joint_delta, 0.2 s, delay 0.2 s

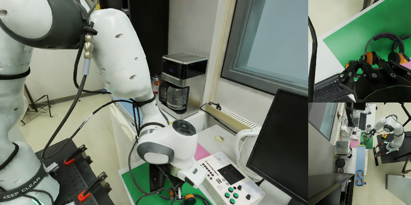R joints -32 32 -5 -133 12 164 -6, 395 -306 83, 0 1 -100, 64 77 1, 35. Camera 106 -503 697, 59 64 -50, 73 -68 -1

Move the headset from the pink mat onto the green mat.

R495577509531508544500465
